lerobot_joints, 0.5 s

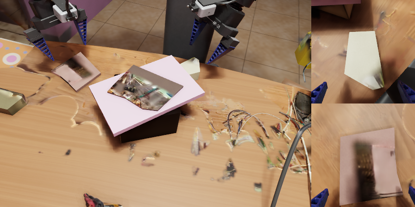R joints 8 -67 16 -109 -67 53 -127, 244 -352 75, 20 27 -94, 80 -59 0, 103. L joints -42 44 -91 -130 7 69 34, 181 23 86, 29 -37 -88, -79 -61 0, 91. Camera 722 -28 519, -60 -8 -79, -18 98 4
{"right_j1.pos": 8.4, "right_j2.pos": -67.2, "right_j3.pos": 15.7, "right_j4.pos": -108.9, "right_j5.pos": -66.9, "right_j6.pos": 52.7, "right_j7.pos": -127.1, "right_grip.pos": 99, "left_j1.pos": -42.0, "left_j2.pos": 44.1, "left_j3.pos": -90.8, "left_j4.pos": -130.3, "left_j5.pos": 7.4, "left_j6.pos": 68.7, "left_j7.pos": 34.3, "left_grip.pos": 88}

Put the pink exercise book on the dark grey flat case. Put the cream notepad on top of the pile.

{"right_j1.pos": 4.4, "right_j2.pos": -62.4, "right_j3.pos": 19.1, "right_j4.pos": -104.6, "right_j5.pos": -63.4, "right_j6.pos": 52.7, "right_j7.pos": -127.6, "right_grip.pos": 100, "left_j1.pos": -41.8, "left_j2.pos": 40.7, "left_j3.pos": -90.9, "left_j4.pos": -123.5, "left_j5.pos": 7.3, "left_j6.pos": 65.2, "left_j7.pos": 34.6, "left_grip.pos": 88}
